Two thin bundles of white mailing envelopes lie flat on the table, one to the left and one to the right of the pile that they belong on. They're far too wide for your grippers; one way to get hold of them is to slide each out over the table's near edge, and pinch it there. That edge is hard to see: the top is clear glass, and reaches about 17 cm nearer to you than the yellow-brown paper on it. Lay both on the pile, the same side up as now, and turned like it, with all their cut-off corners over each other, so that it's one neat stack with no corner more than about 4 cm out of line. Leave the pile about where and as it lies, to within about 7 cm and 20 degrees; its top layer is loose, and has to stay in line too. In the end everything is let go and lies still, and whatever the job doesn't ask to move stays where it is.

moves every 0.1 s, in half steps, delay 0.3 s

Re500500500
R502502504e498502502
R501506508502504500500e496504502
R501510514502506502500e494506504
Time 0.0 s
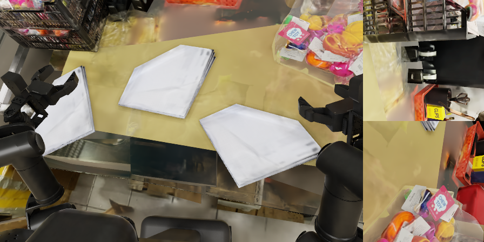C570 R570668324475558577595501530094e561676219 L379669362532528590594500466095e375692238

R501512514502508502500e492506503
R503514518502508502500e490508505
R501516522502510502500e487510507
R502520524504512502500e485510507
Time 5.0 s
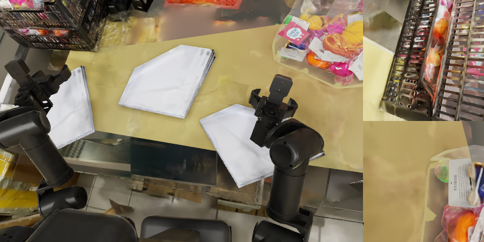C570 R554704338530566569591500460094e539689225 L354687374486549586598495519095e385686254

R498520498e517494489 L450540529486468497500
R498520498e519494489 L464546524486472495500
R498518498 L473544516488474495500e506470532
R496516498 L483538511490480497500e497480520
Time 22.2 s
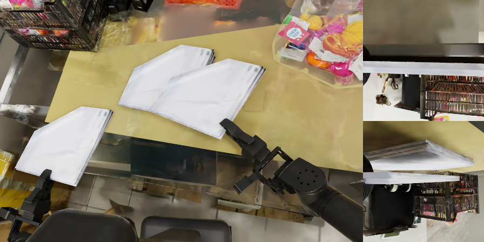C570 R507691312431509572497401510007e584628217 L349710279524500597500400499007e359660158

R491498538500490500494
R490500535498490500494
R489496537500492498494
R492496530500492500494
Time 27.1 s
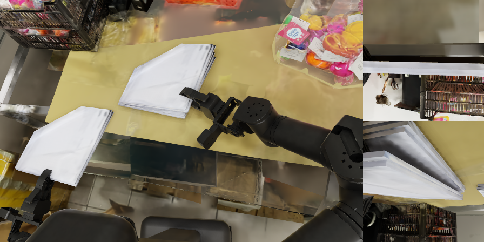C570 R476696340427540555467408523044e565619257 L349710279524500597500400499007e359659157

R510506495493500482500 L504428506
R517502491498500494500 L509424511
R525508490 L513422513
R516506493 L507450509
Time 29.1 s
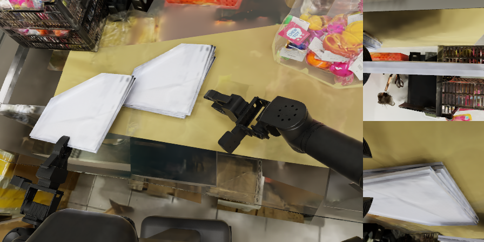C570 R498695333436554555455416531047e576613241 L377689304523505597502400505007e361667161

R530482478500506502500 L542486531502500498493
R536472470498508504500 L554492538498500500493
R542466467500510504500 L567486543
R525476480 L544484529
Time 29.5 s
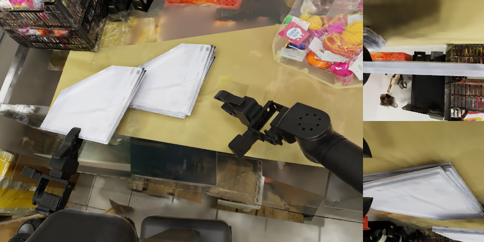C570 R507689329438552559459415533047e581616228 L387689312523507597502400506007e364675168

R525478480500506504500 L544488527
R536472472498508504500 L552494534500498502493e515534543
R542464469500510504500 L568492539e517538551
R523470482502506504500 L546490525
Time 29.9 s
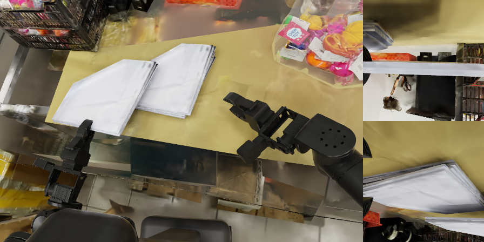C570 R514684325440551562463414535047e584622217 L397688318524507597502400507007e367681174

R506488494 L546492525500502498493
R500500498 L554496532
R500502496 L566492534500500498493
L545492523e505518542
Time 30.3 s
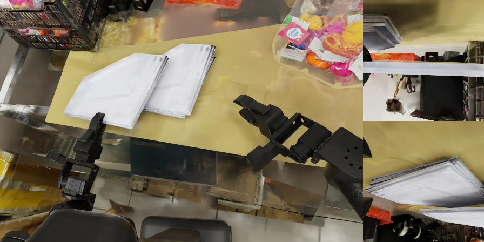C570 R520679321442549565467413537047e585630205 L407688323524508597503400508007e370687181

L537492520e491512540
R498504498 L535496518500502502493
L537494516
L525492516
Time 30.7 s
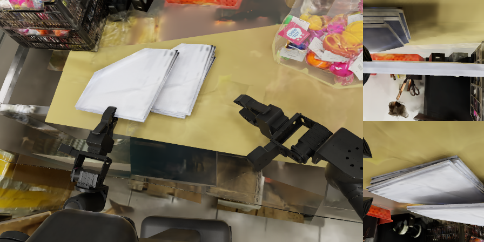C570 R520678321442549565468413537047e584630205 L417687329523510597502400509007e376692189

L519494513e496506530
L515496511e486504529
L515496509
L514496507
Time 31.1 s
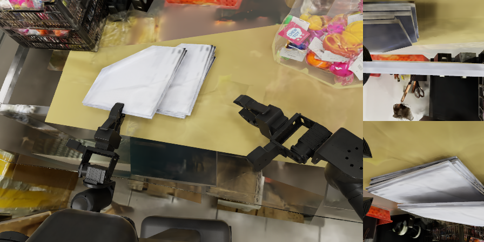C570 R520679320442549565467413537047e584630205 L423687331524510597502401510007e377694194

L507494509
L507496509e491502521
L508496507500498500493e486500523
L508496505
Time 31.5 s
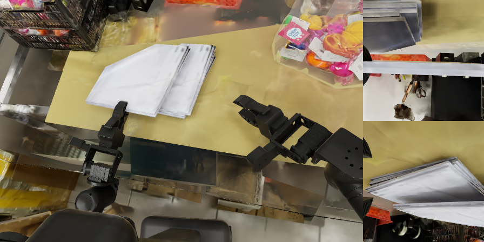C570 R520679320442549565467413537047e584630205 L426687333525510596503401510007e375695198

L506494504
L498494504
L498494502
L498494502
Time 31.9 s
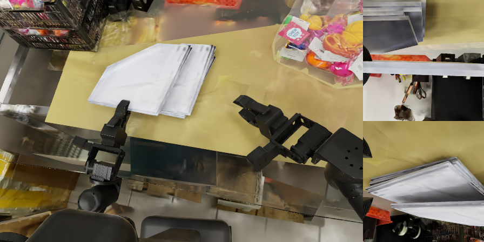C570 R520679320442550565467413537047e584630205 L428687333524511596503401511007e375695200

L498494502
L498496502
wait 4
L516500503
L532502506500502500493
L557508510498506498493
L565508512498506500493e522510538
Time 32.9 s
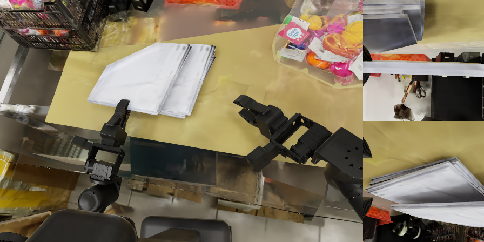C570 R520679320442550565467413537047e584630205 L428687334524510597503401510007e375695201

L549506509e508506535
L538508509
L536514506500502500493
L538514505
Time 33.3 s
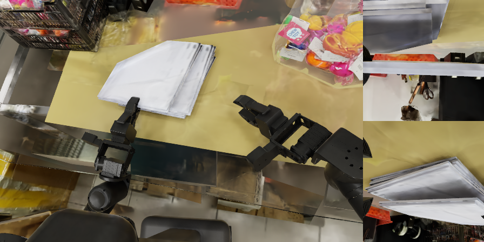C570 R520679320442550565467413537047e584630205 L439687336526510596502401510007e380697206

L526512504498504500493e496500526
L518514503e484498525
L510516503
L510518501
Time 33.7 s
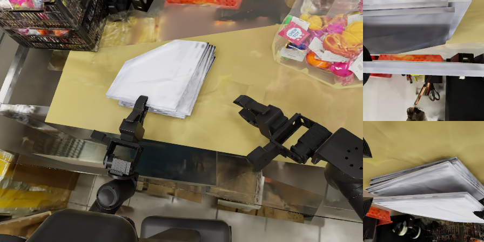C570 R520679320442550565467413537047e584630205 L444689337528510595502401510007e382698209

L508518501
L508518501
L508518501e489498517
L506514500e485496521
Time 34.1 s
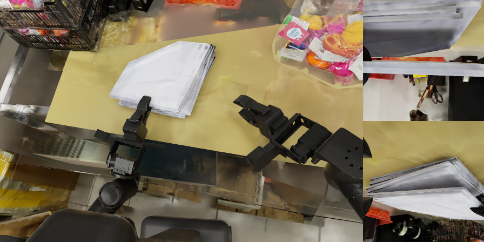C570 R520679320442550565467413537047e584630205 L446692337528511595503401510007e380697212

L506506500
L504502500
L500504500
L500504500
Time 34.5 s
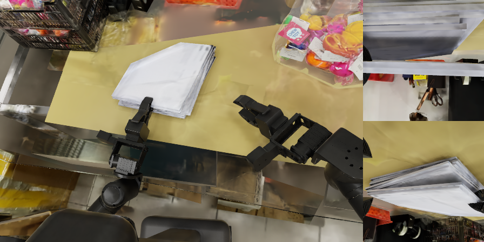C570 R520679320442550565467413537047e584630205 L447694338528511595503401510007e379697214

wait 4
L500496500496500502517
L502492500492500503517
L502486504484500505526
L502488506476500506518
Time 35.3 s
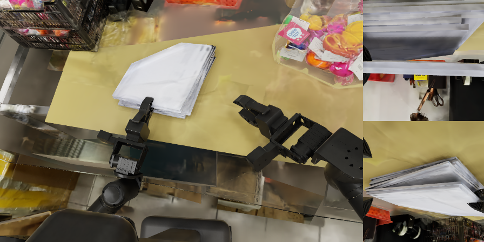C570 R520679320442550565467413537047e584630205 L447695338528513595503401512009e379697215

L503484508474500506519
L503486508473500508512e506494557
L504490506473500508510e504492560
L504494506473500508506
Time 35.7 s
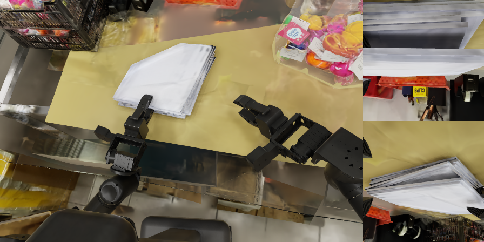C570 R520679320442550565467413537047e584630205 L447694338527530591508405529036e380697220

L504500502471500508500
L502502502471500508500
L495498490486500505500
L491496477e478496503
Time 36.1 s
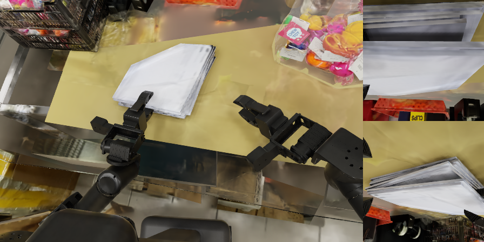C570 R520679320442550565467413537047e584630205 L447694339525548584513412546046e382696229

L489508457e465498482
L489512447
L488506441
L486500443
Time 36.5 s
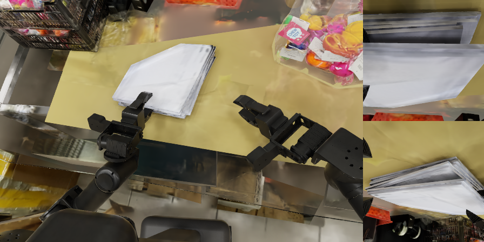C570 R520679320442550565467413537047e584630205 L445694335523556580516417554047e381695232

L464492462500504498500
L443488476502508498500
L431484489502508500500
L433486487502508500500
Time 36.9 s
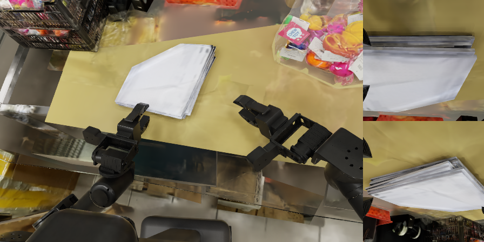C570 R520679320442550565467413537047e584630205 L442694325525556579516417554047e372694225

L429486487504508500500
L433490485502508500500
L433480485502508500500
L435472488502506500500e432444461
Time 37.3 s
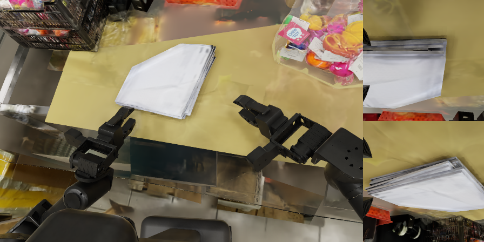C570 R520679320442550565467413537047e584630205 L428691323531553579518415550047e355686220

L441472490502504502500e446450462
L464486494
L458464495500502502500
L446436492500504500500
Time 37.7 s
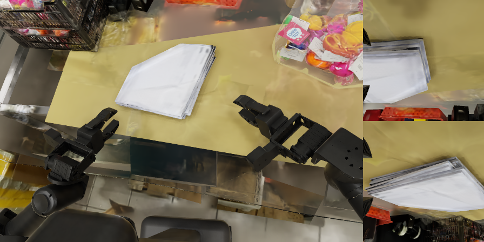C570 R520679320442550565467413537047e584630205 L416686321535552578520415548047e341675214

L458446499
L484484499e497496488
L500504496e507508492
L498504498
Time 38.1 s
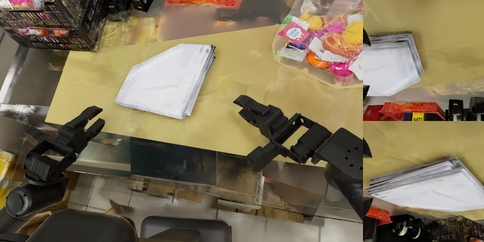C570 R520679320442550565467413537047e584630205 L408677320535551578521414547047e334668211

L498504500
hold
hold
hold
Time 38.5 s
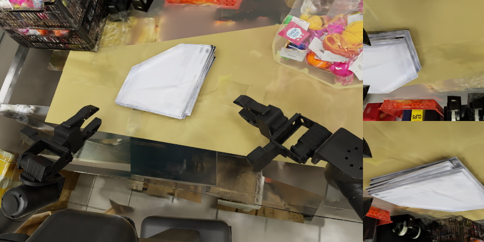C570 R520679320442550565467413537047e584630205 L408677320536552578521414547047e334667210

hold
hold
hold
hold
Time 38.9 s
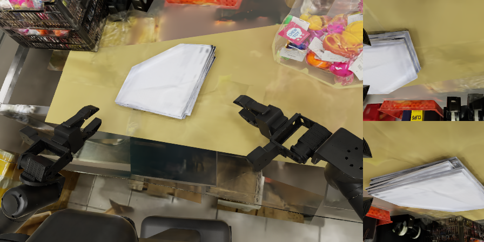C570 R520679320442550565467413537047e584630205 L408677320536552578521415547047e334667209

hold
hold
hold
hold
